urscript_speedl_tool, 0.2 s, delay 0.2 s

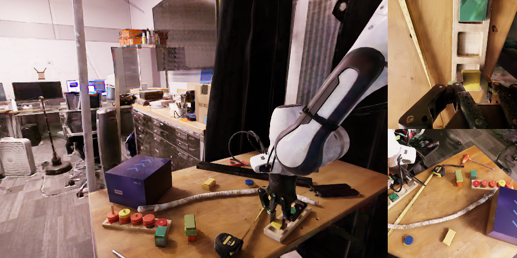R 238 430 546, -1 100 0, 67 0 -75, 27. Camera 469, -1 25 97, 100 2 0

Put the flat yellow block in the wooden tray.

speedl(in_tool([0.001, -0.004, 0.030, 0.00, 0.00, 0.00]), a=5)
rq_move(215)
